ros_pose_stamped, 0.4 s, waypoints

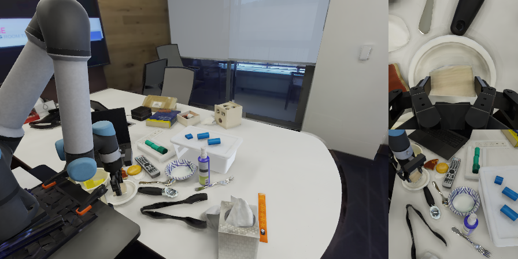R 341 -9 40, 1 -1 -100, -70 -71 0, 65. Camera -47 -660 653, 74 49 -46, 53 -85 -4
pose: {position: {x: 0.3408, y: -0.0092, z: 0.0404}, orientation: {x: 0.925, y: -0.380, z: 0.004, w: 0.001}}
gripper: {position: 0.0648}

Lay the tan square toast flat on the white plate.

pose: {position: {x: 0.3388, y: -0.0060, z: 0.0370}, orientation: {x: 0.928, y: -0.372, z: 0.000, w: 0.005}}
gripper: {position: 0.0248}
